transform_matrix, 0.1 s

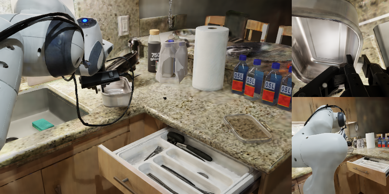R 672 552 99, 38 36 -85, -83 54 -14, 17. Camera -6 -350 553, 66 63 -40, 69 -72 0
matrix: -0.414 -0.828 0.378 0.672 -0.761 0.542 0.356 0.552 -0.500 -0.140 -0.855 0.099; gripper: 0.017

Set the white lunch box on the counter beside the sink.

matrix: -0.399 -0.831 0.388 0.672 -0.772 0.533 0.347 0.579 -0.495 -0.161 -0.854 0.083; gripper: 0.000
